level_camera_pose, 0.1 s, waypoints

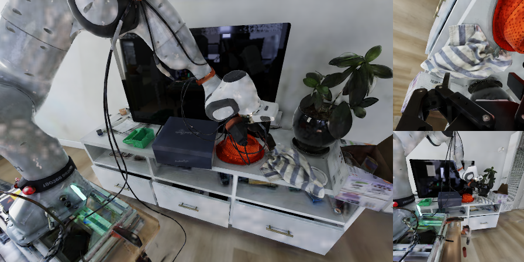R 263 444 556, 46 88 12, -20 -3 98, 87. Camera 640, -3 55 83, 100 6 0
R566611389546588512480497598087

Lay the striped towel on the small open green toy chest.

R575622376555583506489500599087
